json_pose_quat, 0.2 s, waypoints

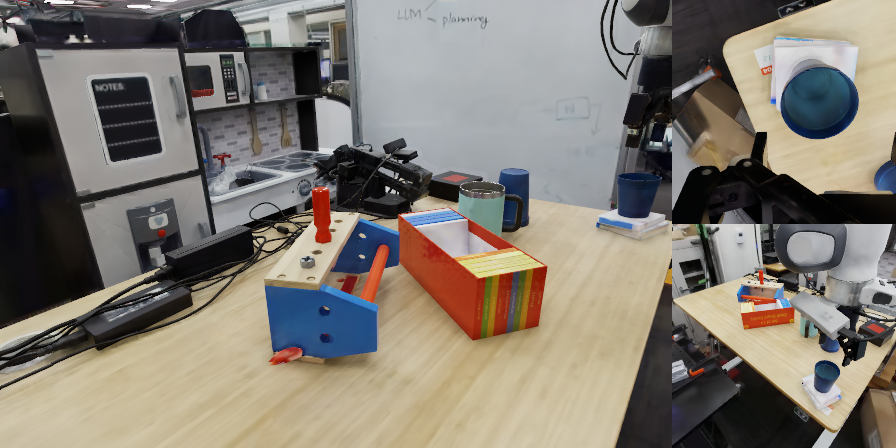R 376 -473 178, 3 0 -100, 34 94 1, 88. Camera 302 567 360, 61 -70 -36, -76 -64 -5
{"arm": {"position": [0.376, -0.473, 0.178], "rotation": [0.016, 0.172, 0.985, 0.002], "gripper": 0.088}}

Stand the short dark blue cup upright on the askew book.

{"arm": {"position": [0.366, -0.466, 0.181], "rotation": [-0.003, 0.172, 0.985, 0.001], "gripper": 0.089}}
